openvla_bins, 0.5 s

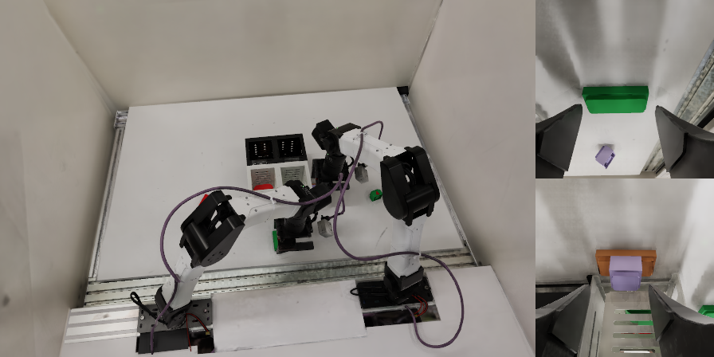R 160 18 1068, 1 52 86, 3 86 -52, 60. L 38 181 994, -2 54 84, 10 84 -54, 79. Camera 966, -2 -53 -85

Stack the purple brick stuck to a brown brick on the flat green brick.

128 132 133 128 128 128 182 128 125 124 128 128 128 234
